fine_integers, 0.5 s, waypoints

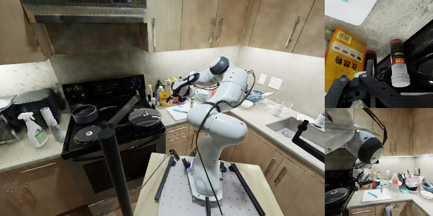R 691 256 165, 31 55 -77, -86 51 2, 79. Camera -523 156 811, 85 12 -52, 13 -99 0
69149,25579,16467,-12357,21921,4718,7867

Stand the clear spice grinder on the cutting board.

70522,35956,20729,-9906,23104,3455,7819
